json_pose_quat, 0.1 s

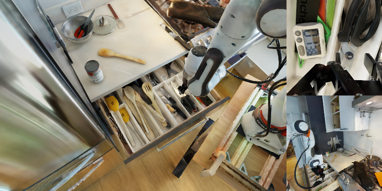R 374 -1 -66, -3 -1 -100, 16 99 -1, 46. Camera 247 537 880, 28 -34 -90, -77 -63 0
{"arm": {"position": [0.374, -0.001, -0.066], "rotation": [0.014, -0.080, -0.997, 0.006], "gripper": 0.046}}

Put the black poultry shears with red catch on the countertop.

{"arm": {"position": [0.389, 0.002, -0.071], "rotation": [0.001, -0.084, -0.996, -0.003]}}
